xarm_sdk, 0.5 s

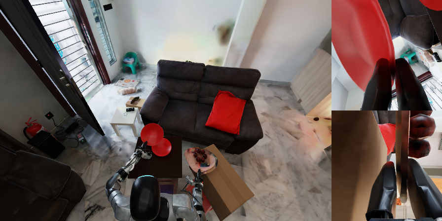R 230 -324 789, 93 -34 -12, 11 -6 99, 11. L 429 61 915, 88 -41 -25, -3 47 -88, 7. Camera -117 -65 1808, 70 -4 -71, -8 -100 -2
right.set_servo_cartesian([230.4, -324.2, 789.1, 97.0, -1.0, 70.0])
right.set_gripper_position(123)
left.set_servo_cartesian([428.8, 60.6, 914.9, -105.8, 23.7, -121.4])
left.set_gripper_position(72)

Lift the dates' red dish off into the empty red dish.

right.set_servo_cartesian([127.4, -391.4, 758.0, 96.9, -0.4, 45.9])
right.set_gripper_position(0)
left.set_servo_cartesian([400.0, 17.4, 860.3, -127.6, 4.2, -128.5])
left.set_gripper_position(0)
